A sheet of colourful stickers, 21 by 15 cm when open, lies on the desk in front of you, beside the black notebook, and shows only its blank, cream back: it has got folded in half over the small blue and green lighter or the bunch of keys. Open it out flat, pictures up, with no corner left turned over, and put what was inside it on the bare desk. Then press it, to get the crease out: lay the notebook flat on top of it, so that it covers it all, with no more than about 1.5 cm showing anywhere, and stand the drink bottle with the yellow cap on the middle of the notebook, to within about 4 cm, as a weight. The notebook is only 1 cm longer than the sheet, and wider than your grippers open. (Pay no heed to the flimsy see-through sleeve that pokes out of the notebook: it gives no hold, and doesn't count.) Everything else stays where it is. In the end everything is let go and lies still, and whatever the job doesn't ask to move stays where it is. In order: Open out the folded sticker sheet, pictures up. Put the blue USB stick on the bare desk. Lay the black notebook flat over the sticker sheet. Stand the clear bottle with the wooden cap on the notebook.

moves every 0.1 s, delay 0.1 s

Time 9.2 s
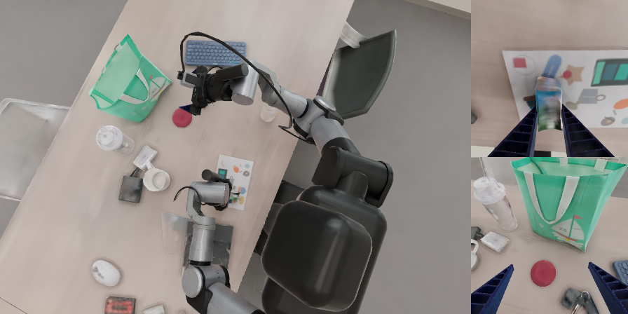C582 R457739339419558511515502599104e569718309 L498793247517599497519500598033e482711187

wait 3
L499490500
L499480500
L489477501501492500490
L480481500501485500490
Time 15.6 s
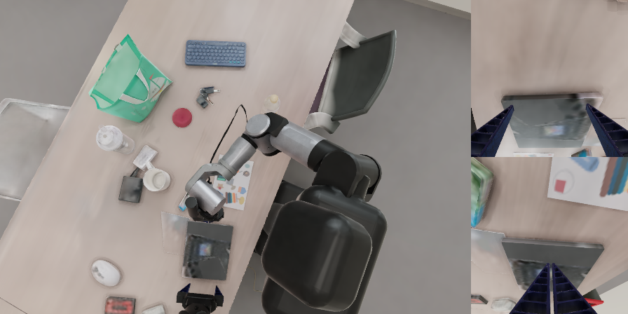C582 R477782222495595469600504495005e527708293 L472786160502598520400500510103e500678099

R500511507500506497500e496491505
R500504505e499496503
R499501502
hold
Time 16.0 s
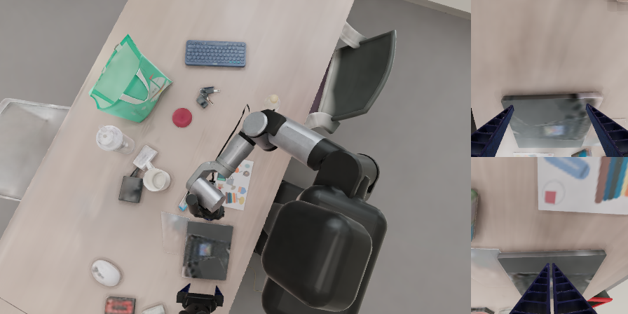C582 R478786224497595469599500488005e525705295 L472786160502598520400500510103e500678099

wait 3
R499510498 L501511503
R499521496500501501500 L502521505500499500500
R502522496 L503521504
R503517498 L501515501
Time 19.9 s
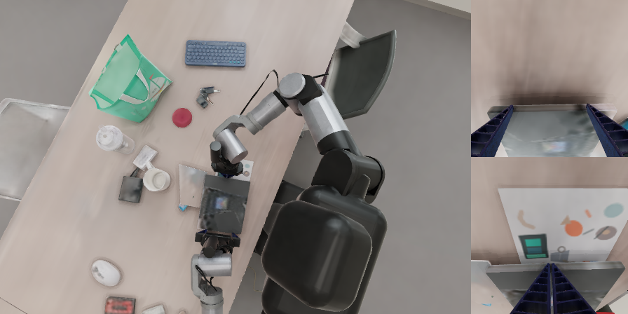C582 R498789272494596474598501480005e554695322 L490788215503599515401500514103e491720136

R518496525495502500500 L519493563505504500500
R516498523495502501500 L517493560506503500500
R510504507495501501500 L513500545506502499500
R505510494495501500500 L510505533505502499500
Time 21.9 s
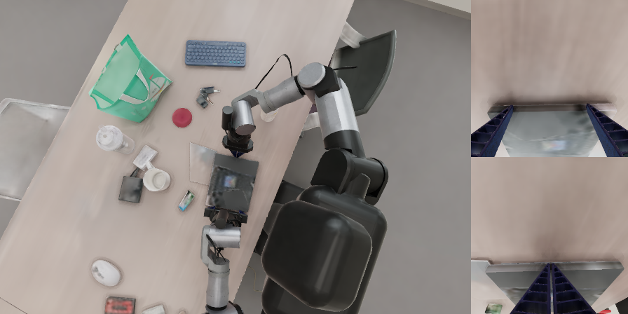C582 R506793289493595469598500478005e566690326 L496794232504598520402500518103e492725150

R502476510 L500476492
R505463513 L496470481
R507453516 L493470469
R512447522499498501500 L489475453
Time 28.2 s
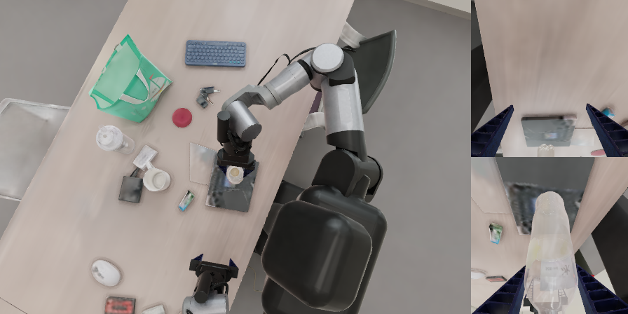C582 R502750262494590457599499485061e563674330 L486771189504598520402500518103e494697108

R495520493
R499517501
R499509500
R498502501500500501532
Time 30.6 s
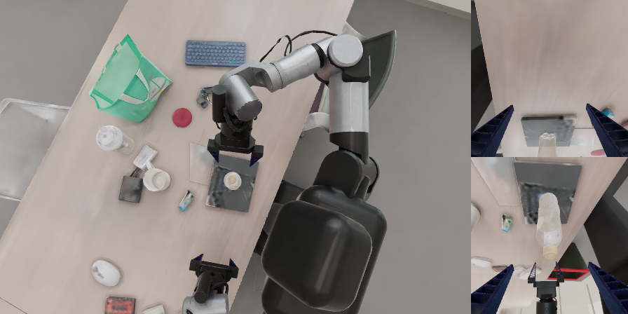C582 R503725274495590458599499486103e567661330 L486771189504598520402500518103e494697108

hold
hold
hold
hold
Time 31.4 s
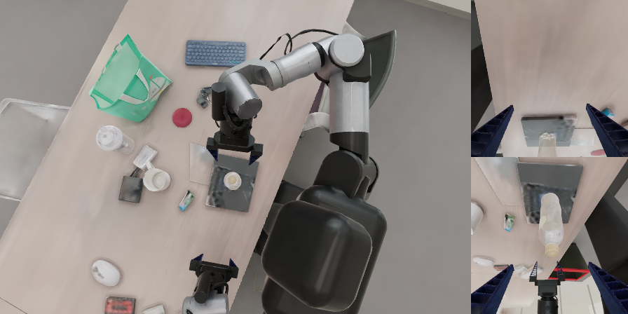C582 R503724275494591458599500486103e568661330 L486771189504598520402500518103e494697108

hold
hold
hold
hold
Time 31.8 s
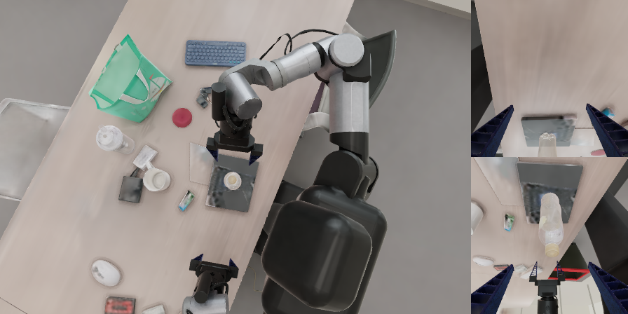C582 R503724275494591458599500486103e568661330 L486771189504598520402500518103e494697108

done
